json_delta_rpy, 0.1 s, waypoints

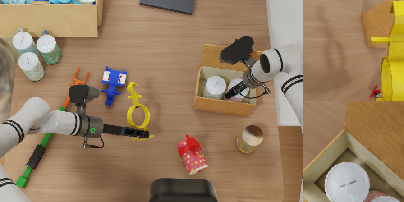R 474 -205 84, 15 11 -98, 57 -82 0, 57. L 324 88 121, 6 -78 -63, -24 -62 75, 40. Camera -6 51 1324, 34 0 -94, 1 -100 0

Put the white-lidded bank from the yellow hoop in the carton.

{"right": {"position": {"x": -1.0, "y": -0.2, "z": 17.9}, "rotation": {"roll": -0.1, "pitch": 0.0, "yaw": 0.1}, "grip": 1.00}, "left": {"position": {"x": -1.2, "y": -6.1, "z": 11.5}, "rotation": {"roll": -0.8, "pitch": -11.0, "yaw": -3.1}, "grip": 0.00}}
